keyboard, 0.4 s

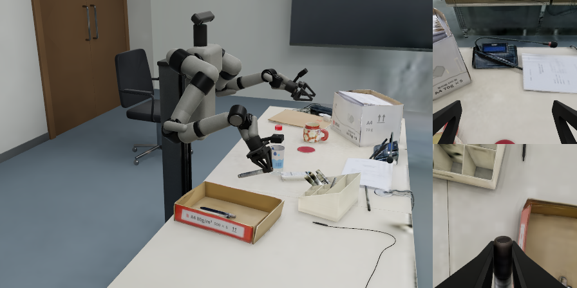R 195 690 1626, 50 85 -18, -38 3 -92, 17. L 465 577 2256, 87 38 -31, -33 0 -94, 89. Base. Camera 858, 0 34 94, 100 0 0

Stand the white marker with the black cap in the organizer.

R> d87 r44 w33 k6 q5 l14 x6
